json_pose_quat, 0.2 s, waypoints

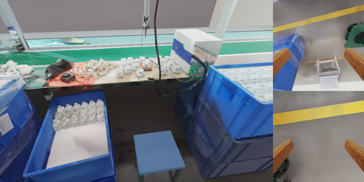R 358 -433 -393, 25 -3 -97, 0 -100 4, 72. L 486 774 208, -30 1 -96, -7 -100 1, 72. Base. Head 0 37. Camera 339 1 523, 80 0 -60, 0 -100 0
{"right": {"position": [0.358, -0.433, -0.393], "rotation": [0.017, 0.992, 0.005, 0.123], "gripper": 0.072}, "left": {"position": [0.486, 0.774, 0.208], "rotation": [0.000, 0.988, -0.035, -0.150], "gripper": 0.072}, "base": [0.000, 0.000, 0.000], "head": [0.000, 0.645]}

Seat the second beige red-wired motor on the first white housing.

{"base": [0.009, 0.004, -0.017], "head": [0.000, 0.644]}
